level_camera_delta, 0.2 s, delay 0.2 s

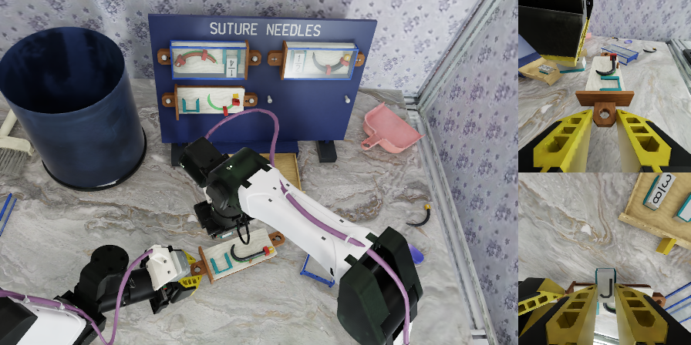R 10 746 324, -5 99 12, 89 -1 45, 19. L -44 786 242, 85 36 39, 42 0 -91, 28. Camera 841, 9 85 51, 99 -11 0

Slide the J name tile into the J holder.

R483506483507507505486 L500500500500500500486
